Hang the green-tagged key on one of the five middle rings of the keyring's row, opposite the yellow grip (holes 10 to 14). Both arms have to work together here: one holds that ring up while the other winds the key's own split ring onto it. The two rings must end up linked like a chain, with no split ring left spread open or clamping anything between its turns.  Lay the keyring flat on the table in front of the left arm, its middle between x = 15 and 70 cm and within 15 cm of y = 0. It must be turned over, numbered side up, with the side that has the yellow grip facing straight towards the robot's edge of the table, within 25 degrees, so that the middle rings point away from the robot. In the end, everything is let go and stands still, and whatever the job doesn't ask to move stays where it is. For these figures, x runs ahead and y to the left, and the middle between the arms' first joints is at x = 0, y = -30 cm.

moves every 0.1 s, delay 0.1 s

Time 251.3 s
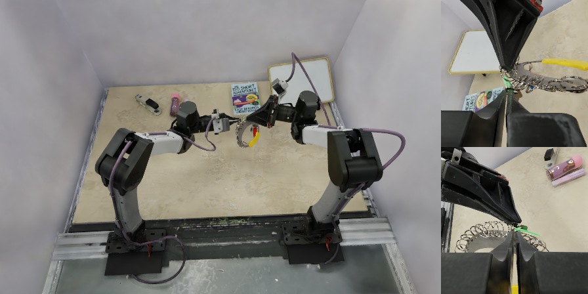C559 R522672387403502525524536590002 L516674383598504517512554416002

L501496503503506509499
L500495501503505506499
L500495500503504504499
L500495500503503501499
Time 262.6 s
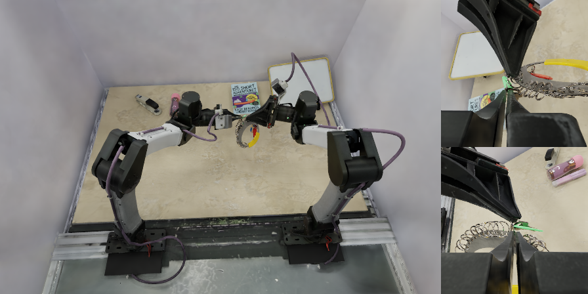C559 R522672387403502525524536590002 L517671383599510512504558418002

L501506499
L500506499
L500506499
L499506499
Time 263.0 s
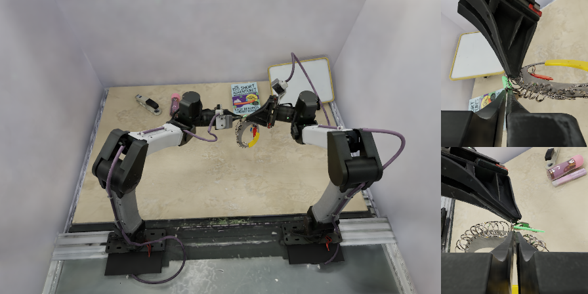C559 R522672387403502525524536590002 L517671383599510513505558419002

L499506499
L499506499
L499506500
L499505499
L499505499
L499505499
L498505499
L498505499
L499505499
L499505499
L499505499
L498504500
L498504500
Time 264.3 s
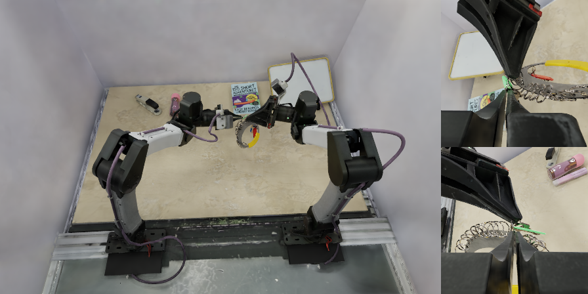C559 R522672386403502524523537590002 L517671383599510513505557418002

L498504500
L499503500
L499503500
L499503500
L499503500
L499503500
L499503500
L499503500
L499503500
L499502500
L499501501
L499501501
L499500502
L499500502
L499499503
L499498503
L499498503
L499497504
L499497504
L499496505
L499496505
L499496505
L499496505
L499496505
L499497504
